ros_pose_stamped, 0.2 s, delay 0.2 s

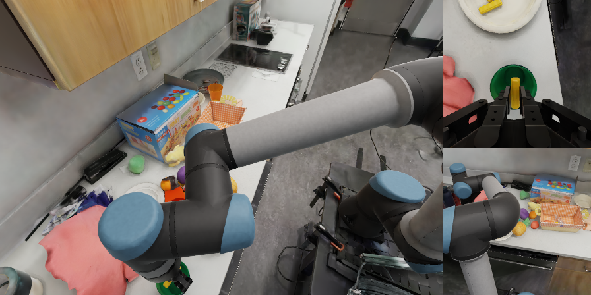R 486 434 144, 0 0 -100, -97 24 0, 12. Camera 342 486 685, 26 -62 -74, -92 -39 0
pose: {position: {x: 0.4860, y: 0.4337, z: 0.1442}, orientation: {x: -0.616, y: 0.787, z: 0.000, w: 0.000}}
gripper: {position: 0.0118}

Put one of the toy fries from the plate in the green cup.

pose: {position: {x: 0.4893, y: 0.4330, z: 0.0950}, orientation: {x: -0.616, y: 0.788, z: 0.000, w: 0.000}}
gripper: {position: 0.0002}
